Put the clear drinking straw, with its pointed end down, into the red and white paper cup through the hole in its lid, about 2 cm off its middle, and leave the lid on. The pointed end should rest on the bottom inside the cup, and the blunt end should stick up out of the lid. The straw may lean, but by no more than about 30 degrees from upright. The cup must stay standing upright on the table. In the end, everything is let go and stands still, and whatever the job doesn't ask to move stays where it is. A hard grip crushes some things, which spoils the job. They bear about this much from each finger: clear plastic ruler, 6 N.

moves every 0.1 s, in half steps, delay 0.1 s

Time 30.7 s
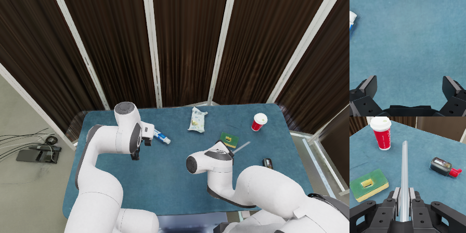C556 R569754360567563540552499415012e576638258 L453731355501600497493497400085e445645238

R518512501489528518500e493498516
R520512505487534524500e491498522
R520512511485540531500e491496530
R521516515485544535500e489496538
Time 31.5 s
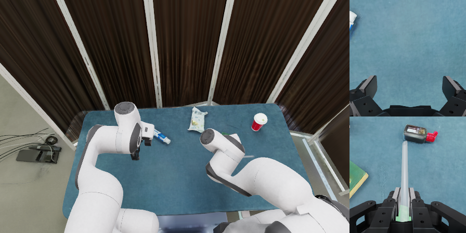C556 R573757358551586507515500401012e575638259 L453731355501600497493497400085e445645238

R524508561494558552500e493496570
R531502575498560554500e497496572
R539496585504560554500e501498572
R551488594510560554500e505500570
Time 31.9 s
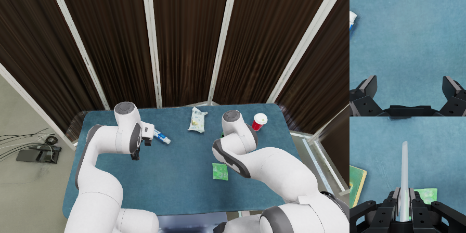C556 R576756364522597495483499401012e574637263 L453731355501600497493497400085e445645238

R564480600514560552500e508500568
R578472605518560549500e512502566
R592466607522560547500e516502563
R604462606526558543500e518504561
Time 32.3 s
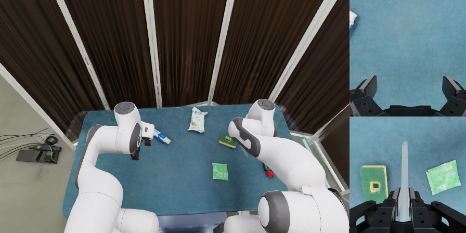C556 R585751378492600503453499412012e575637269 L453731355501600497493497400085e445645238

R616460600527556539500e520504559
R625458592527552535500e522506555
R631458583527550529500e524506553
R633460573527546525500e524506551
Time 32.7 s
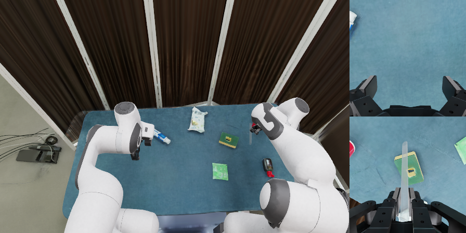C556 R602742391475593526428500430012e577637273 L453731355501600497493497400085e445645238

R630464563525542521500e524506547
R622470552523536517500e524506545
R610476542518532513500e521506541
R593482535514526511500e519506537
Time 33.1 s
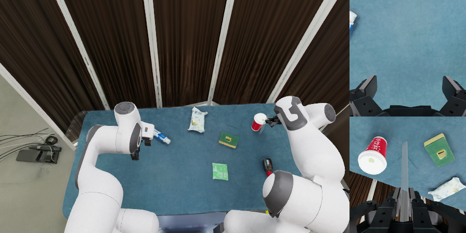C556 R621733398473584546414501449012e579638276 L453731355501600497493497400085e445645238

R573490529510520508500e517506535
R551498524506512506500e515506531
R529508521502506504500e513506528
R515514517
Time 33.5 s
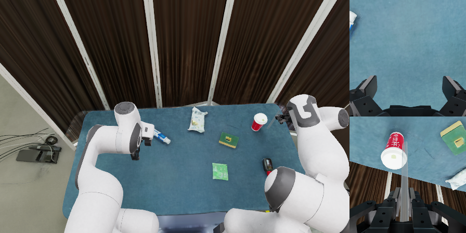C556 R631729400476580555409501459012e581638277 L453731355501600497493497400085e445645238

R509516516
R507516516
R507516516
R505514516
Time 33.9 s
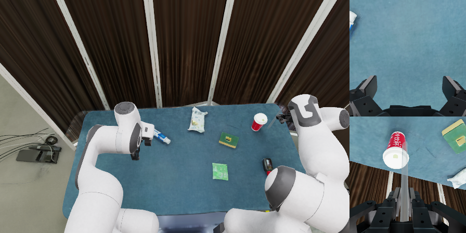C556 R632729401476579556408500460012e581638278 L453731355501600497493497400085e445645238

R504510512
R502506506
R500500502
R498496498
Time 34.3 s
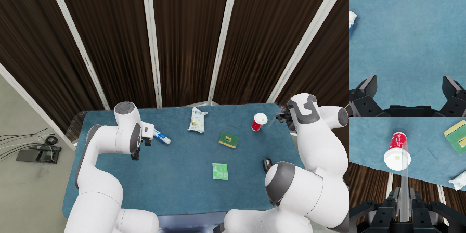C556 R633731403476580555409500460012e582639281 L453731355501600497493497400085e445645238

R496494494
R496494494
R496496494
R496496494
R496496494
R496494494
R496494494
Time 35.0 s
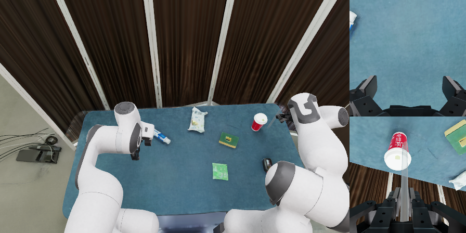C556 R633731403475580555409500460012e582639281 L453731355501600497493497400085e445645238

R496496496
R498498496
R498502496
R498504496
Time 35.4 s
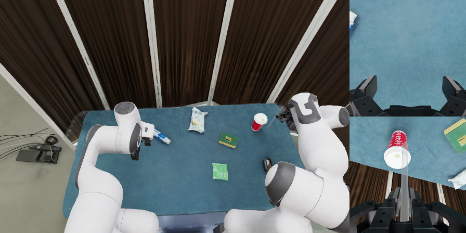C556 R633730403475580555409500459012e582639281 L453731355501600497493497400085e445645238

R498504496
R500504496
hold
hold
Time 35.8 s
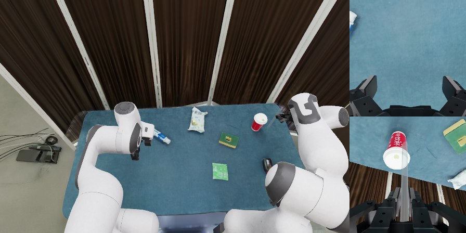C556 R632731403475580555409499459012e582639281 L453731355501600497493497400085e445645238

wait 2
R503500514
R503500528502500500500
R502502548504500502500
R502504568
R504508564
